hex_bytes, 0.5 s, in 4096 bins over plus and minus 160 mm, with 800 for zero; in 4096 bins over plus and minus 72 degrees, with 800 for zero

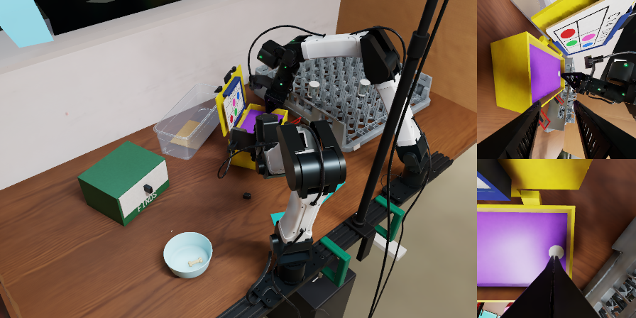R 101 776 1141, -29 95 10, 32 0 95, 0. L 68 730 943, -3 35 94, 13 -93 35, 45. Camera 881, 0 66 75, 100 0 0

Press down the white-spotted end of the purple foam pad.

800800800800800800FFF800800800800800800858
